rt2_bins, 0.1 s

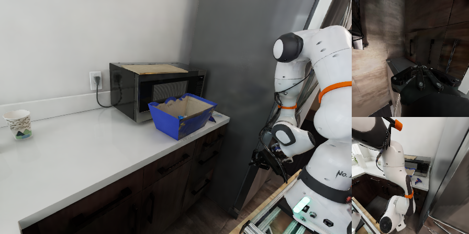R 306 -233 -126, 54 9 -84, 82 13 55, 0. Camera -27 661 496, 70 -57 -43, -58 -80 13

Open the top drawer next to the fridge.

0 128 128 128 128 128 127 255
